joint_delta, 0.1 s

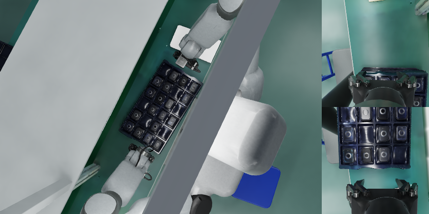R joints 87 53 -166 135 62 -18 -12, 235 -317 151, 0 0 -100, 99 -11 0, 88. L joints 110 69 -41 -137 106 -23 0, 236 181 150, 0 -1 -100, 99 -12 1, 89. Camera 208 25 1480, 3 -6 -100, -90 -43 0

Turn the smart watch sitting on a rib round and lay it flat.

done
